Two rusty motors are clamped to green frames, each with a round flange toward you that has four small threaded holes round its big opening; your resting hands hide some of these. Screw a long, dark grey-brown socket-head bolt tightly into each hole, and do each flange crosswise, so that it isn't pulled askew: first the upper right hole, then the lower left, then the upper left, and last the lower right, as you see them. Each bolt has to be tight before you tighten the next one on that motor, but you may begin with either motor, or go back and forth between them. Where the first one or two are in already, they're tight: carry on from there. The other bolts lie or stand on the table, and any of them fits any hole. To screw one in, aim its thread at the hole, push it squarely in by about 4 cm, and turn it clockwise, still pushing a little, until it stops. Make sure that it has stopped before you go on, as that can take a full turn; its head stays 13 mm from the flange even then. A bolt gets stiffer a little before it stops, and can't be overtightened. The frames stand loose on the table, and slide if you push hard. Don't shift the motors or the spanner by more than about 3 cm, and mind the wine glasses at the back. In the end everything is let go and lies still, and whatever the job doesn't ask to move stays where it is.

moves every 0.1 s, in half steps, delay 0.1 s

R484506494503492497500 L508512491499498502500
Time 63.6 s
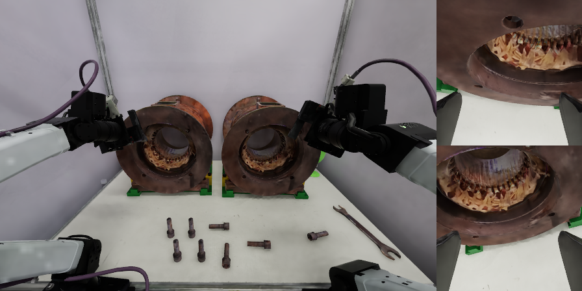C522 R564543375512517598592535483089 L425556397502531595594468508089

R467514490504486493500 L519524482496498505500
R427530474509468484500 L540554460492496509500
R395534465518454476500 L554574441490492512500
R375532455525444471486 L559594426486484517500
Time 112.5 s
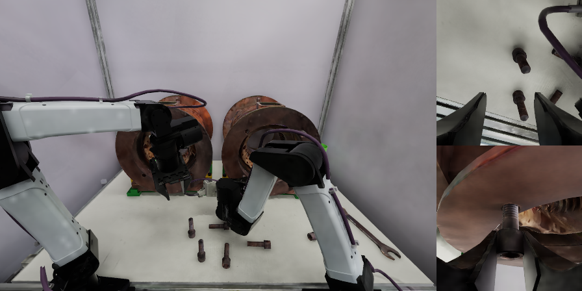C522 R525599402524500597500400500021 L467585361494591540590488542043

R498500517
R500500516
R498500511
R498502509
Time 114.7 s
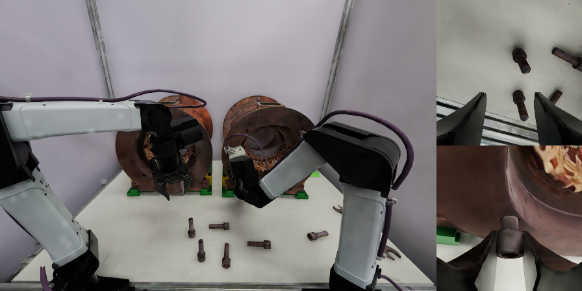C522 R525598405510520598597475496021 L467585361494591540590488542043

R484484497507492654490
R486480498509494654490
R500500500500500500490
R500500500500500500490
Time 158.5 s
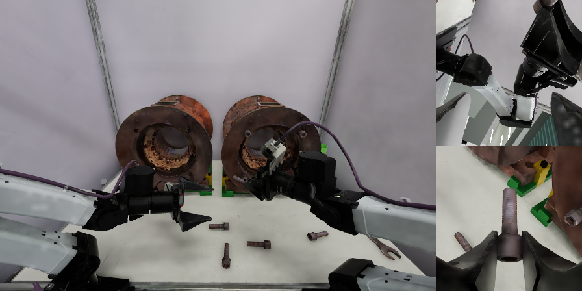C522 R522579367431509572570481569021 L495582348592518535504408539073

R684582572542590412490 L486446559528454477500
R683566569536590407490 L483456544520468483500
R682552565534592405490 L486472528515478489500
R676540557526588409490 L490484518511484494500
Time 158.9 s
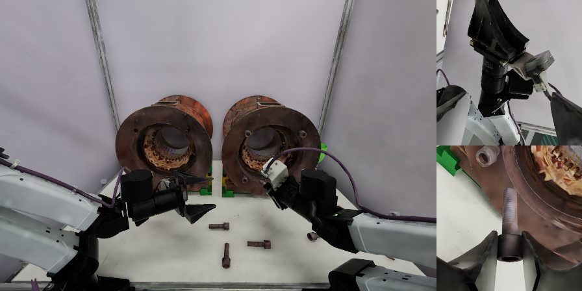C522 R544591378467513593573441534021 L495577354585506552489405529073

R665524548524584415490 L491490513510488495500
R637498537522570432490 L494494510507490498500
R607470532526556451490 L495496509506494500500
R573456523525538471490 L498498506
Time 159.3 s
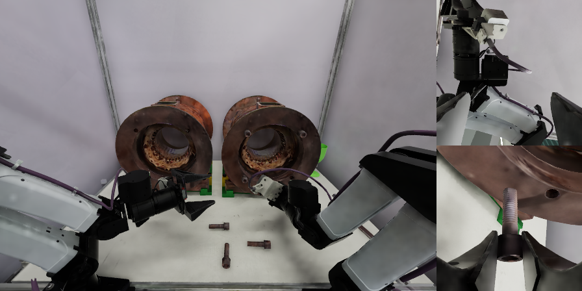C522 R563604387504518598548413514021 L494575356583502556485404524073

R547452519523526486490
R533460508517518493490
R527480500508514497490 L500504500
R527498494501512498490 L500504500
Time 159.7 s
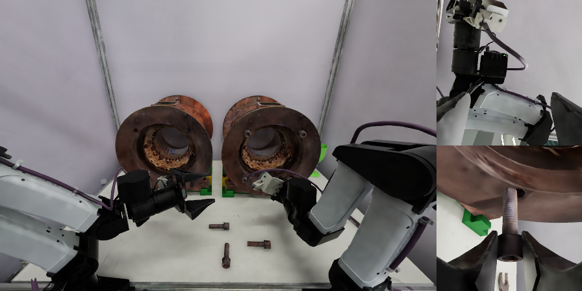C522 R568598391513507599542409500021 L494575356582500557485404522073

R525504493498512499490
R523504491498512499490 L501504498
R521504491498512499490 L501504498
R519504493498510499490 L501504498
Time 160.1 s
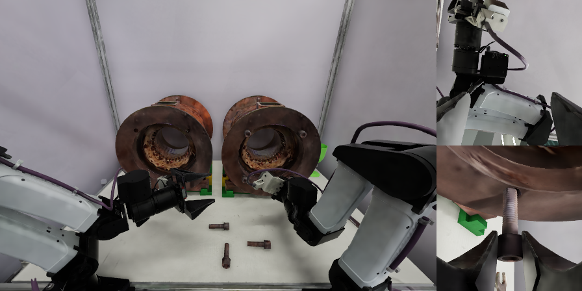C522 R569597391515506599541409499021 L494575356582500557485404522073

R515506495498508499490
R510506495
R503506497
R500506497
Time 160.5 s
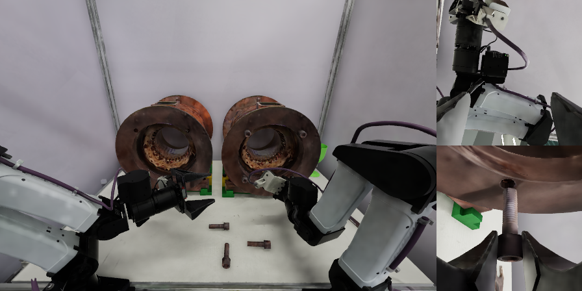C522 R571597391520505598541409497021 L494575356582500557485404523073

R498506499
R498506499
R498506499
R498504499
R498504499
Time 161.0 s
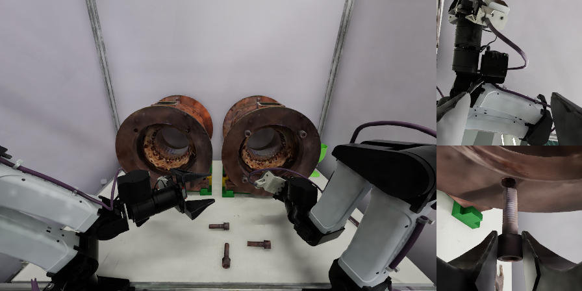C522 R571597391520506598541409497021 L494575356582500557485404523073

hold
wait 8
R496498505497502500490
R495496509494506500490
R495498512494506500490
